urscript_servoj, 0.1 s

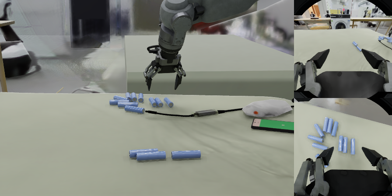R joints 7 64 -51 44 136 9 78, 663 -390 59, 14 -49 -86, -96 -28 0, 88. L joints 100 -73 -29 -129 -13 13 -2, 415 207 170, 95 -15 -27, -15 -99 2, 98. Camera 627 888 364, 6 -97 -25, -100 -7 0
servoj([0.1147, 1.1235, -0.8881, 0.7727, 2.3773, 0.1645, 1.3529]) # right
rq_move(28) # right
servoj([1.7476, -1.2670, -0.5118, -2.2586, -0.2264, 0.2189, -0.0414]) # left
rq_move(0) # left

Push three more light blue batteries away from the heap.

servoj([0.1175, 1.1391, -0.8782, 0.7149, 2.3876, 0.1584, 1.3437]) # right
rq_move(27) # right
